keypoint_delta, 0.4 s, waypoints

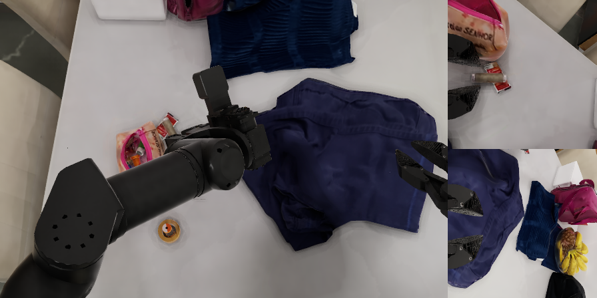R 322 789 263, -38 58 72, 89 1 46, 29. L -95 925 338, -53 78 33, 80 34 49, 28. Camera 958, 0 95 32, 100 0 0

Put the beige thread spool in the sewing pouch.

R500500500496501498504500502 L495518503503501502496498497
